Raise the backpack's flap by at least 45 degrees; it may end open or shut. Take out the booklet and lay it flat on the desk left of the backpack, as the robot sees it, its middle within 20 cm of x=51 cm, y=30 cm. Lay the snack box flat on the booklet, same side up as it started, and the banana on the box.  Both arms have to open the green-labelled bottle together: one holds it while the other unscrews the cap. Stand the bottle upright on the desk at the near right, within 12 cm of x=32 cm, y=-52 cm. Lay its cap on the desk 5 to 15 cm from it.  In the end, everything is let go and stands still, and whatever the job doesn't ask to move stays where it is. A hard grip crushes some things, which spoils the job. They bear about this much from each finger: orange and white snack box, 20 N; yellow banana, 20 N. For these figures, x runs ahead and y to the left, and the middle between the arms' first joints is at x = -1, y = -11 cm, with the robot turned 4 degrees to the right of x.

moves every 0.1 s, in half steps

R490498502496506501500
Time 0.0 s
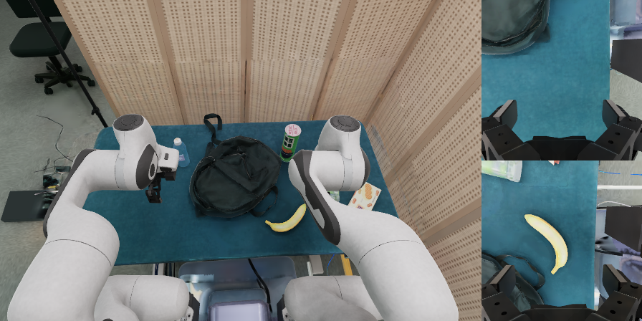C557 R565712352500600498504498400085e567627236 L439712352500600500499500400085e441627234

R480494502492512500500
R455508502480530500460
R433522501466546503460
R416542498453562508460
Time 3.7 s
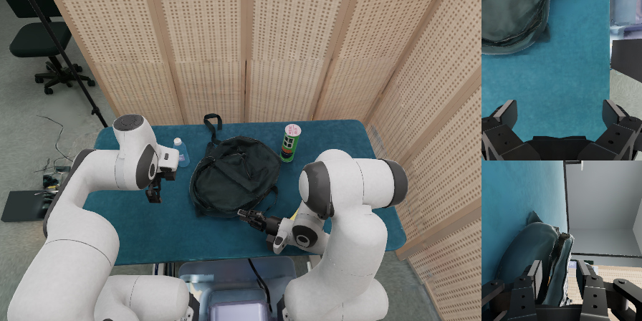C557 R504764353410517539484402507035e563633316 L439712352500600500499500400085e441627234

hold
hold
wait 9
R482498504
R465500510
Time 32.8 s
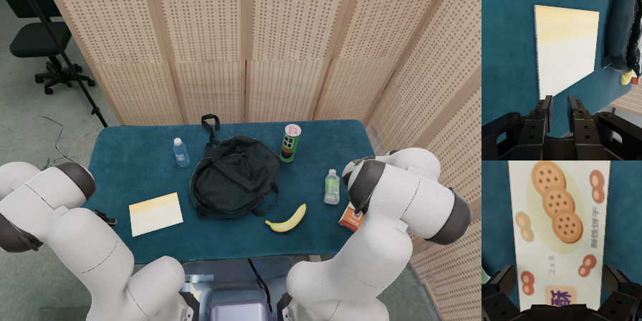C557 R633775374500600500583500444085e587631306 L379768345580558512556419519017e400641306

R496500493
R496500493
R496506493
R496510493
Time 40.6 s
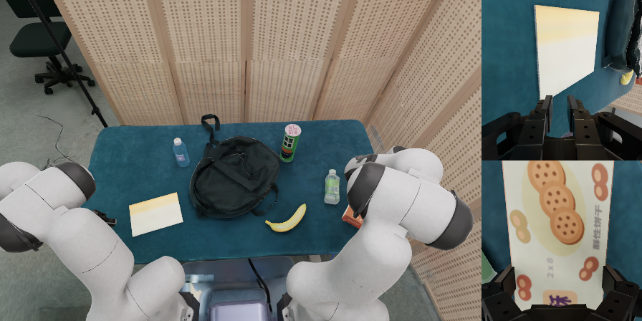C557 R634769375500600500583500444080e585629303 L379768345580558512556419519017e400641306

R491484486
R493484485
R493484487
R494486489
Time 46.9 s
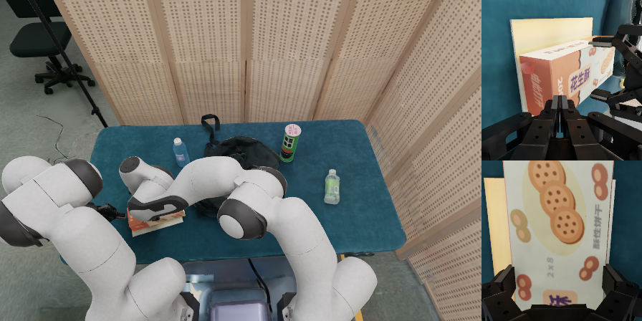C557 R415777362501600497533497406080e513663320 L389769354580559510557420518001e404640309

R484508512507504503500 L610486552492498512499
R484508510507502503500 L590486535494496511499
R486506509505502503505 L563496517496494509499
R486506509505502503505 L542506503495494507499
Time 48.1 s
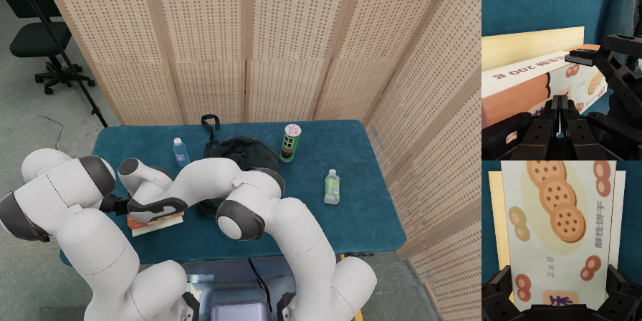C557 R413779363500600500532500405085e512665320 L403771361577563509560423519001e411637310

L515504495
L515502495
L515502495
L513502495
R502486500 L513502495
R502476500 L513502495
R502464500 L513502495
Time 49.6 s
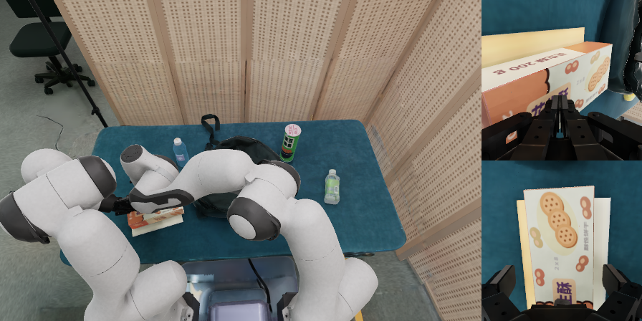C557 R422760367498600503530503405085e521650315 L402770361576564510562424520001e412635308

R725458444492494493500 L396436455
R731466441495490495500 L381432453
R732470438495484497500 L375432454
R730474439495482497475 L386438458
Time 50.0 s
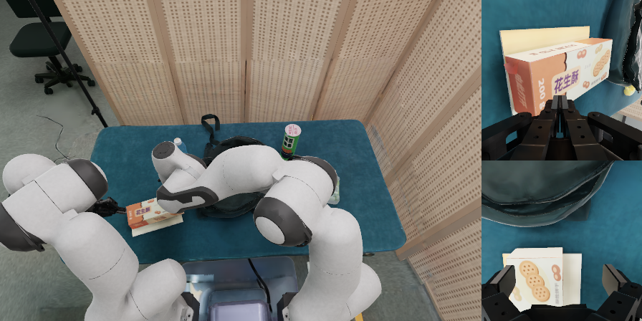C557 R445756365499600501533502406085e534636309 L388764356575565511562424521001e409634305

R731478441497480497475 L400446463497504497499
R727482444497480497478 L424460470497506495499
R725486444497478497488 L443472476495506495499
R722492447499478496500 L463486482495506495499
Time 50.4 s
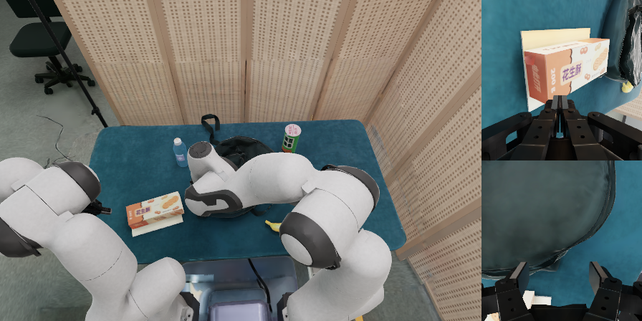C557 R477753363499600500543500410060e548625294 L376757352575565513562424520001e407635302

R722496449500478498500 L476492485495506495499
R721502451500480498500 L482494485495506495499
R719506452500480498500 L484494483495506495499
R715512453500480498500 L484492483495506495499
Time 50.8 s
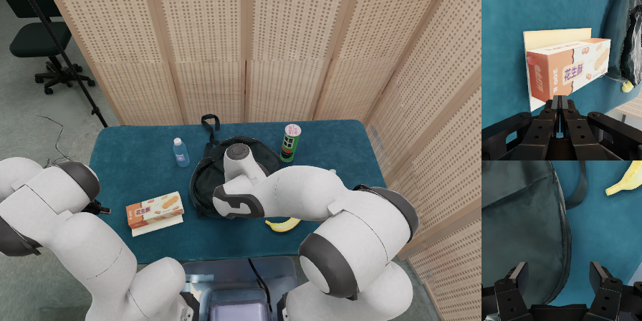C557 R502752362500600500551500414060e555621283 L376757352575565512562424521001e406635303

R709518454500480500500 L484490485495506495499
R705526453498480500500 L485492487497504497499
R700534452498480500500 L488494492
R692544451498482500500 L495498495
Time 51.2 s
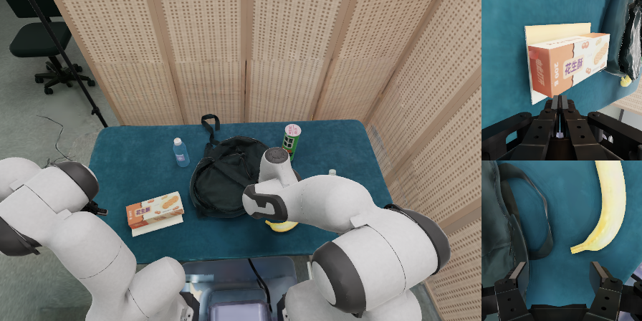C557 R534755361500600501560501420060e561619274 L374756351577564510561423520001e405636303

R682554454498484500500
R656562453496488501500
R629566455496492499500
R587562458496494499500
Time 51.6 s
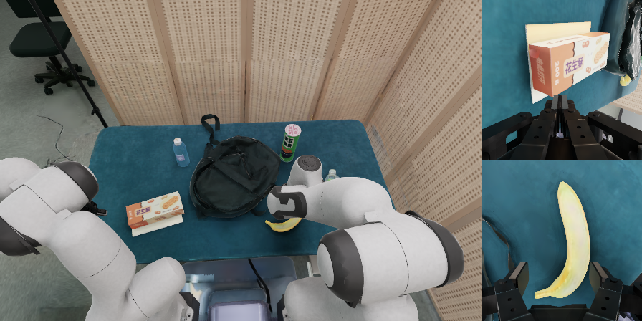C557 R554761360500600502563502422060e564619274 L374756350577563509561423521001e404637304

R555558461494494499500
R531546463494496499500
R518532463494496499500
R515524464494496499500
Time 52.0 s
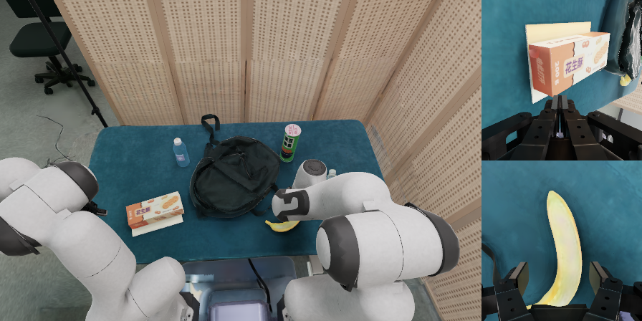C557 R560766359500600502563502423060e565620280 L374756350577563509561423521001e404637304

R515518466494496499500
R513514466
R513514466
R513514468
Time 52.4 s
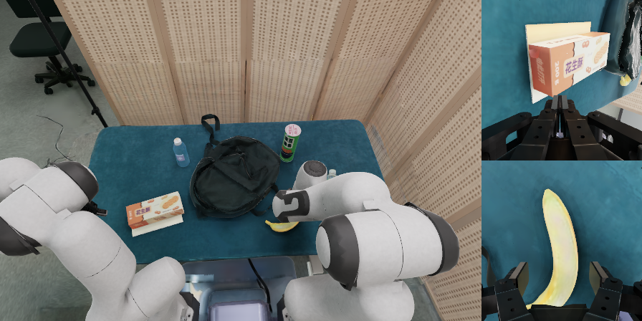C557 R560767358500600501564500423060e565620280 L374756350577563509561423521001e404637304

R509510475
R505504487
R499500496
R496496501
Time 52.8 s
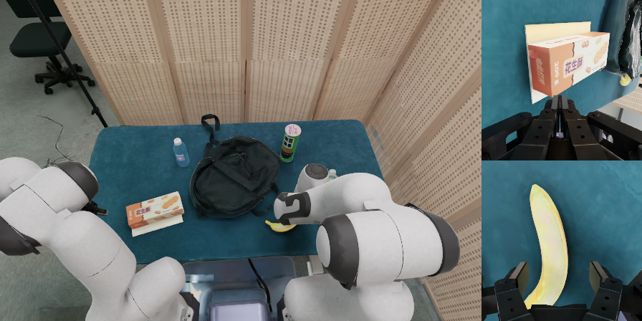C557 R562769355500600499565499424060e565620280 L374756350577563509561423520001e404637304

R497496503
R497496503
R498496502
R498496502
R500496502
hold
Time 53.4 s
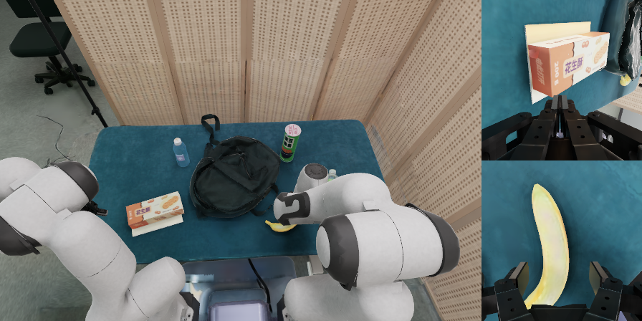C557 R561768355500600499565499424060e565620280 L374756350577563509561423520001e404637304

hold
hold
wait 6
R495516495
R490530494
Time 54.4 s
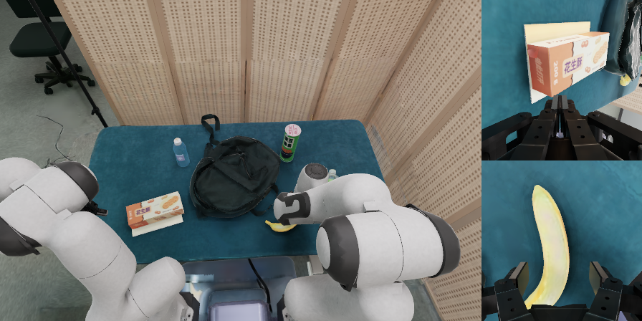C557 R561768355500600500565499424060e565620280 L374756350577563509561423520001e405636303

R484554491
R481574490
R484584493
R489584496
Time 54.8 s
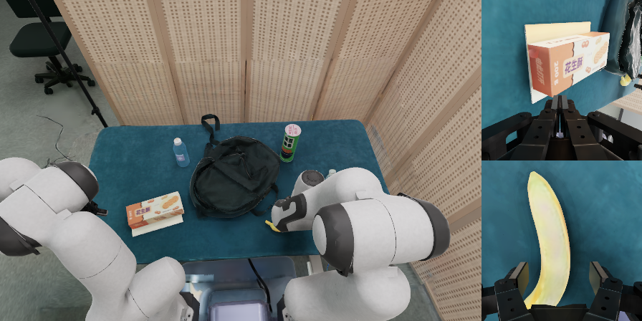C557 R559775353500600500565500424060e564621287 L374756350577563509561423520001e405636303

R492574502
R495562507
R496544511
R499530515
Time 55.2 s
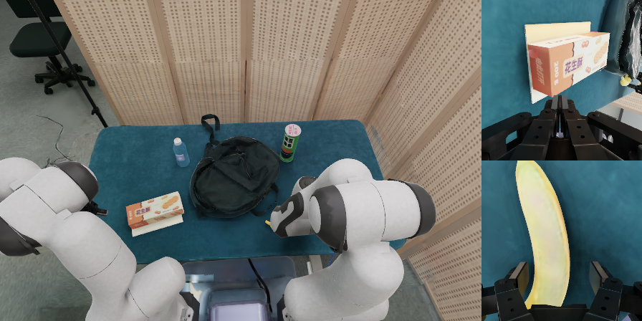C557 R559782352500600500565500424060e564623296 L374756350577563509561423520001e405636303

R501520516500498500471
R501514516502498500471
R503512514502498500475
R503512512500498500484
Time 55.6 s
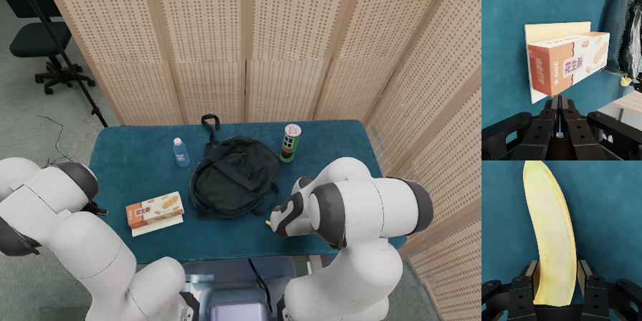C557 R558783353500600500565501424035e564624298 L374756350577563509561423520001e405636303

R504514507500500498493
R503512505
R503510503
R501506504
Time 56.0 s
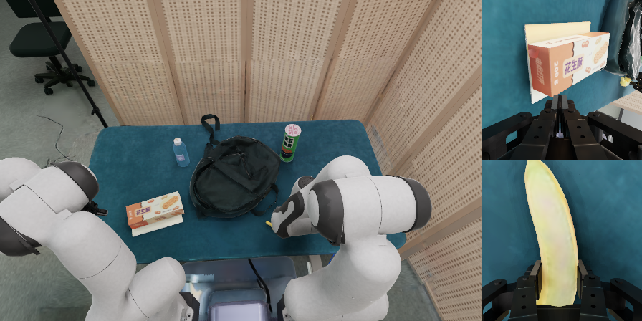C557 R559784353500600500565500424031e564625300 L374756350577563509561423520001e405636303

R500504502
hold
hold
hold
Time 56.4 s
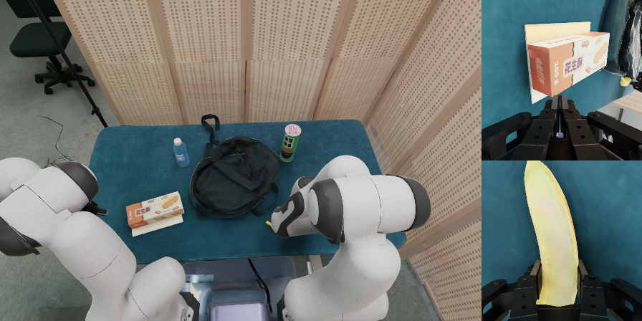C557 R559784354500600500565500424031e564625300 L374756350577563509561423520001e405636303

R498492502
R498480500
R498462500
R498442500
R498436500
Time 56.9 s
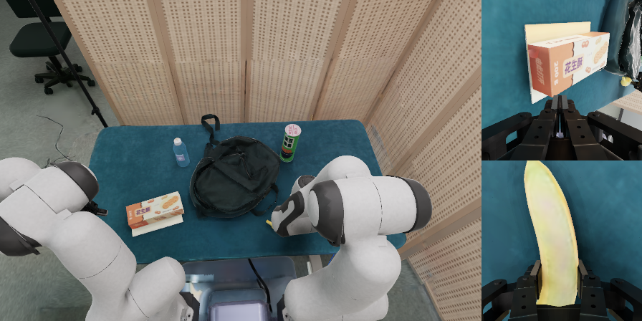C557 R559783354501600500565499424031e564624299 L374756350577563509561423520001e405636303

R497436497
R496448493
R495462489
R495472485
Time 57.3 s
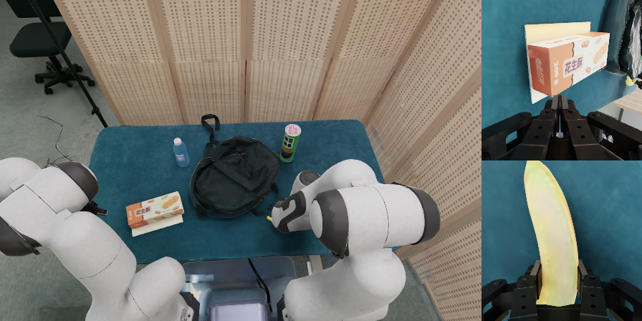C557 R560778356501600501564500423031e564623293 L374756350577563509561423520001e405636303

R494478483
R494478481
R494478483
R493478487
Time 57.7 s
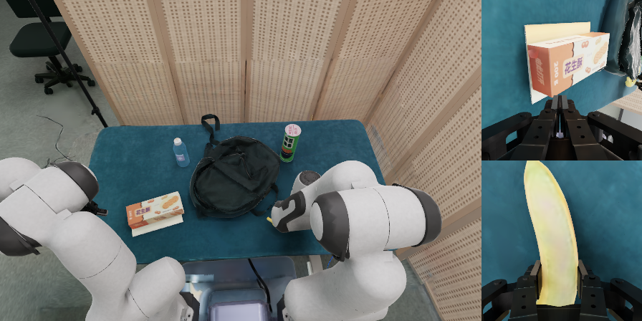C557 R559778355501600499564499423031e564622292 L374756350577563509561423520001e405636303

R494480493
R498484498
R500492500
hold
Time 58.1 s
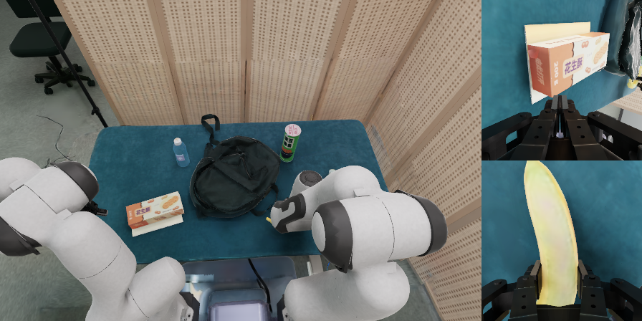C557 R558775353501600500565500424031e564621288 L374756350577563509561423520001e405636303

hold
R502504502
R500504502
R501504504
R501504504
R501504504
R501504504
R500504502
R500504502
R500504502
R499504504
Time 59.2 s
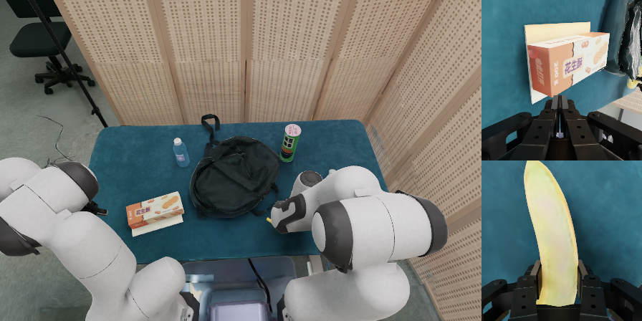C557 R559775353501600500565500424031e564621288 L374756350577563509561423520001e405636303

R499502504
R499502504
hold
hold
